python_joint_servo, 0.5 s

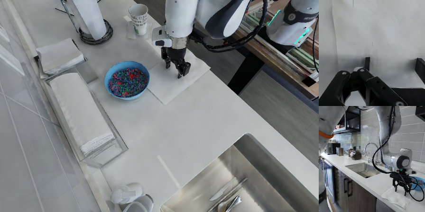R joints -24 32 10 -124 -12 155 -14, 538 -124 176, -1 0 -100, -15 99 0, 71. Camera 837 218 739, -24 -37 -90, -83 55 0
arm.servo_j([-0.425, 0.553, 0.181, -2.170, -0.208, 2.712, -0.241])
arm.gripper.move(0.071)

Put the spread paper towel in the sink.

arm.servo_j([-0.425, 0.564, 0.176, -2.167, -0.205, 2.720, -0.240])
arm.gripper.move(0.009)
